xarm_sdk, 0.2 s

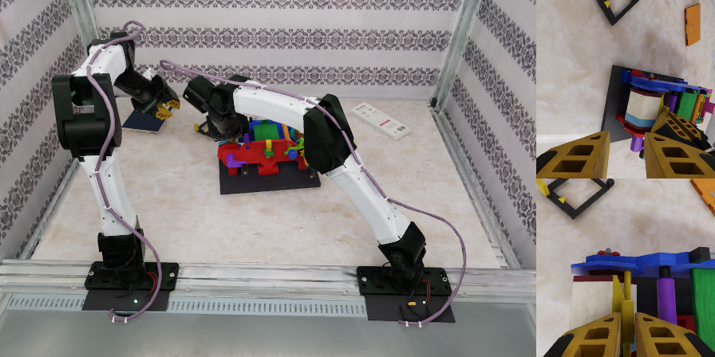R 377 102 128, 63 -4 -78, 14 -98 17, 7. L 379 255 198, 35 -52 -78, 28 -73 62, 20. Camera -534 -14 820, 73 2 -69, 2 -100 0
right.set_servo_cartesian([376.9, 102.2, 127.8, 167.9, -37.3, 15.7])
right.set_gripper_position(65)
left.set_servo_cartesian([379.0, 254.6, 198.2, 141.6, -6.2, 25.8])
left.set_gripper_position(182)

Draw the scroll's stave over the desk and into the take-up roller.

right.set_gripper_position(0)
left.set_servo_cartesian([379.1, 254.5, 198.2, 141.6, -6.3, 25.8])
left.set_gripper_position(181)
